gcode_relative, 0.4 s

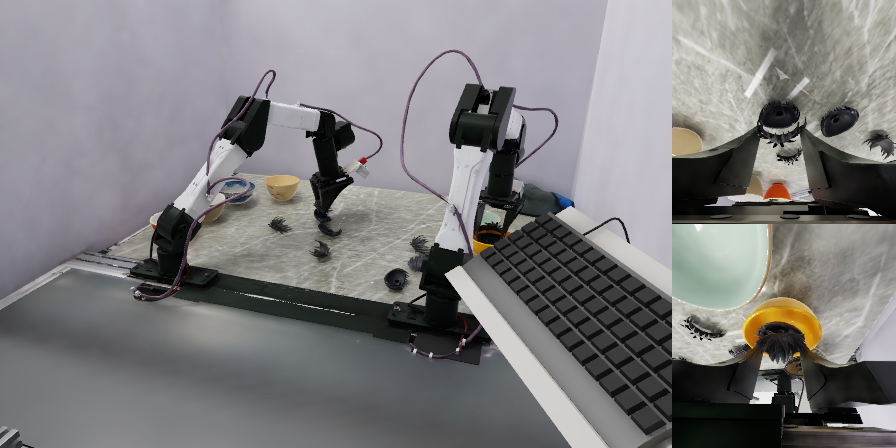R 328 -373 79, 0 0 -100, -21 -98 0, 60. L 435 94 52, 12 -15 -98, -79 -62 0, 61. Camera -875 -388 592, 87 30 -40, 32 -95 0

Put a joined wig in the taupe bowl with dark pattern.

T1 G91 G1 X-0.2 Y0.0 Z3.1 A-0.1 B-0.3 C0.0 S75.4
T2 G91 G1 X0.0 Y0.2 Z-11.7 A0.0 B0.0 C0.0 S53.7
